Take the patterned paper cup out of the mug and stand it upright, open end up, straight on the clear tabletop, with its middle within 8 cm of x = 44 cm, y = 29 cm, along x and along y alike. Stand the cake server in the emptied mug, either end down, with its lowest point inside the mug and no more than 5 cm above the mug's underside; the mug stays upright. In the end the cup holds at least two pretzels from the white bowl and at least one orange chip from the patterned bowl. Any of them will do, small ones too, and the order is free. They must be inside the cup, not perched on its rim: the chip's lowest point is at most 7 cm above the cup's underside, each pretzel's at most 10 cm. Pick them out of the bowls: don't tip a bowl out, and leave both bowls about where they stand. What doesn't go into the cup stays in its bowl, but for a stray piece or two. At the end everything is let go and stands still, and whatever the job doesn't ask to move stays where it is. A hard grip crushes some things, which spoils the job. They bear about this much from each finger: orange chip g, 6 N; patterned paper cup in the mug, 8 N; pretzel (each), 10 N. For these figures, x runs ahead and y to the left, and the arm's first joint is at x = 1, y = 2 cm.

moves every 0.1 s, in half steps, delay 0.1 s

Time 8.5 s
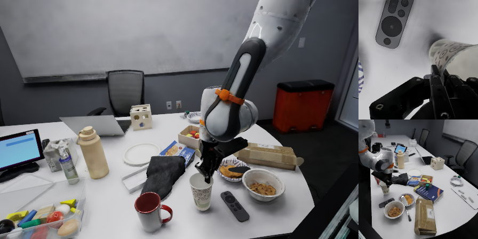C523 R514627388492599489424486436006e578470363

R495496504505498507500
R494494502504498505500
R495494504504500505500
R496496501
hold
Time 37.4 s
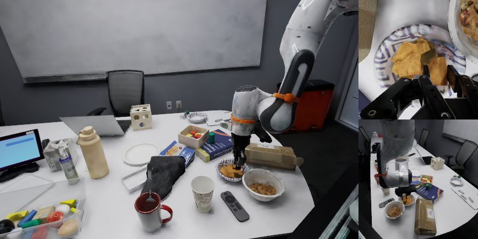C523 R550634417497600501494501400031e607476389

R517474513506500494500
R512478511505500496500
R508486506
R504494501
hold
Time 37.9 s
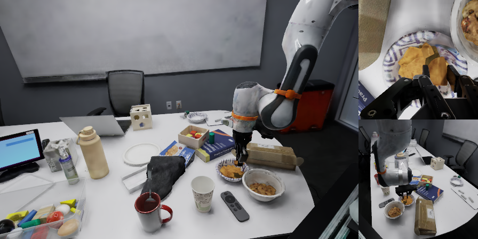C523 R552631419500600504494504400031e608473387

R497506499
R496506499
R496506501
R496506501
R496506501
R494506500
R494506500
R494506502
R494504502
R495502504
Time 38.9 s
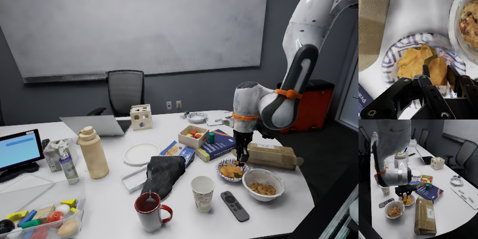C523 R552631418500600503494503400031e608473386

R495500504
R497500503
hold
hold
hold
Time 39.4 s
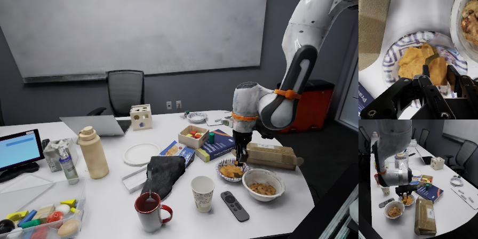C523 R552631419500600503494503400031e608473386

hold
R491480493
R481462483
R469436473
R469414464
R467408452504506492500
R468410445503512490500
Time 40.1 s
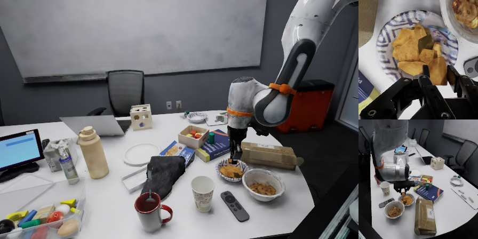C523 R542623415496600501493501400031e608470383

R457432430503524490500
R445454422503534490500
R435478415503546490500
R423492410502552493500
R414496411502556493500
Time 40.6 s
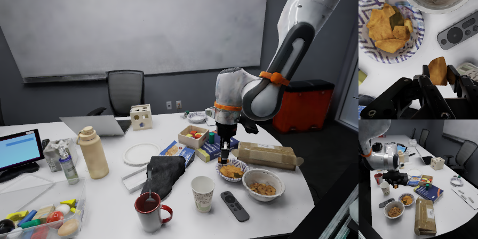C523 R528615400498600500474500403031e602465373

R409498419502558493500
R409502428501558496500
R411506431499556496500e431516484
R429508448499546496500e443516488
R446510461498538494500
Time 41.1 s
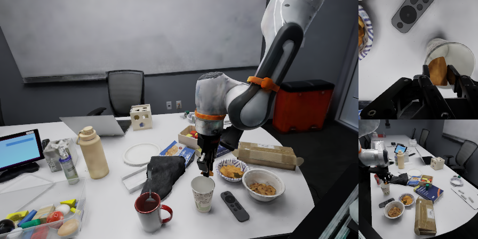C523 R510615383498600500445499416031e592466370

R471508483500524494500
R489506498501516496500
R500506506501510496500
R507504508502508495500
R506504506502508495500
